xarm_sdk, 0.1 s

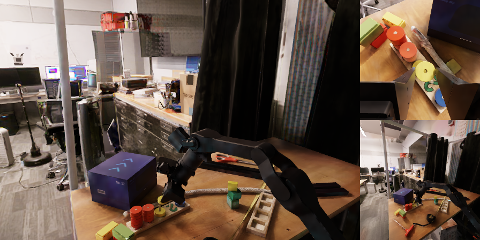R 560 67 71, 41 40 -82, 69 -72 0, 33. Camera 51 462 506, 71 -65 -27, -68 -73 -2
arm.set_servo_cartesian([560.5, 67.3, 71.5, 179.9, -35.1, 44.1])
arm.set_gripper_position(324)

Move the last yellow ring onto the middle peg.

arm.set_servo_cartesian([560.6, 71.4, 70.4, 180.0, -35.2, 43.8])
arm.set_gripper_position(269)
